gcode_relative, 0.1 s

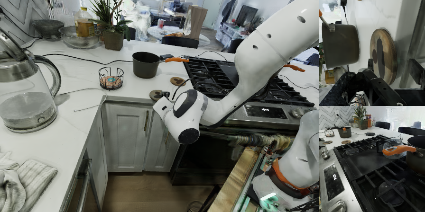R 591 97 3, 80 -52 -31, -26 16 -95, 54. Camera 201 600 472, 48 -62 -62, -70 -69 15

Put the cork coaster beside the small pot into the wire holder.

G91 G1 X0.0 Y-0.2 Z-0.3 A0.0 B0.0 C0.0 S54.5
